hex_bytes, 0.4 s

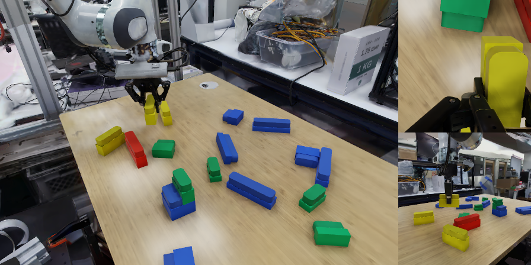R -170 388 727, -2 100 4, -100 -2 -2, 32. Camera 512, -3 56 83, 100 5 0

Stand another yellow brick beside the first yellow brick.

5979848B87F47F7692FFD
